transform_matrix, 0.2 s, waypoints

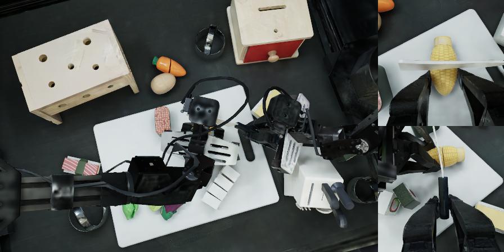R -30 -155 59, 38 65 -66, 81 -57 -9, 12. L 10 -72 29, 52 -35 -78, -46 -88 9, 35. Camera -115 -7 725, 19 -4 -98, -28 -96 -1
right matrix: 0.439 0.814 0.380 -0.030 0.505 -0.574 0.645 -0.155 0.743 -0.092 -0.663 0.059; gripper: 0.012
left matrix: 0.715 -0.464 0.523 0.010 -0.313 -0.881 -0.354 -0.072 0.625 0.089 -0.775 0.029; gripper: 0.035

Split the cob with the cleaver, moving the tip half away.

right matrix: 0.447 0.803 0.394 -0.023 0.505 -0.590 0.630 -0.159 0.738 -0.083 -0.669 0.056; gripper: 0.000
left matrix: 0.714 -0.467 0.521 0.009 -0.316 -0.880 -0.356 -0.072 0.624 0.090 -0.776 0.029; gripper: 0.030
